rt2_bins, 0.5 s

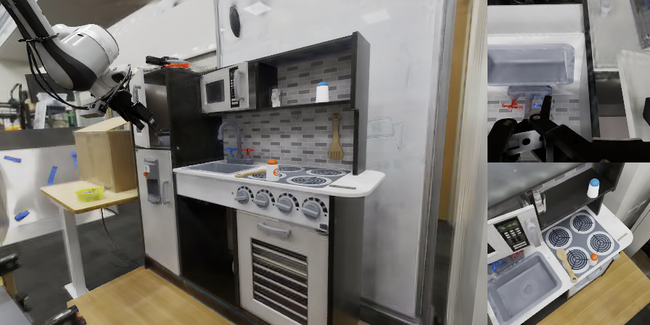R 611 257 152, 71 -6 -70, 11 99 2, 89. Camera 109 -468 146, 82 56 -15, 56 -83 -3

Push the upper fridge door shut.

0 166 119 128 128 128 132 0
